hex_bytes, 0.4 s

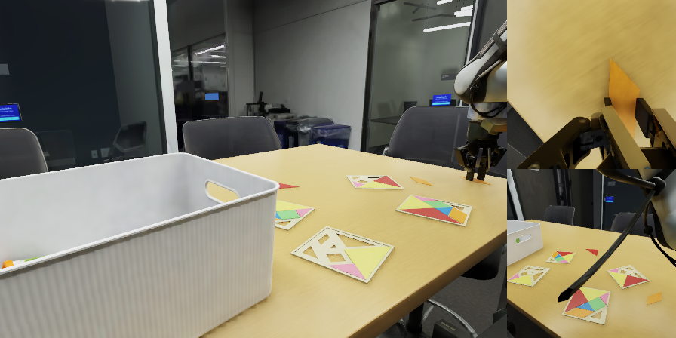R 655 261 850, 0 100 0, -100 0 0, 28. Camera 273, 0 26 97, 100 2 0

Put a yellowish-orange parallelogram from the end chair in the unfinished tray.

7E68CA6FD8047FF737FFF
